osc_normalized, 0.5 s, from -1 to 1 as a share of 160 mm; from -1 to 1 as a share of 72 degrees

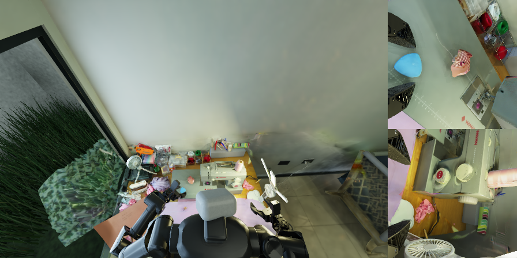R 269 -341 239, 78 21 -59, 27 -96 2, 92. L 374 202 100, 52 -43 -74, -64 -77 -1, 61. Camera -86 61 1338, 68 4 -73, 4 -100 -2

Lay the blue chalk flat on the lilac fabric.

[0.000, 0.000, 0.000, 0.000, 0.000, 0.000, -1.00, 0.006, 0.002, -0.039, 0.000, 0.000, 0.000, -0.31]
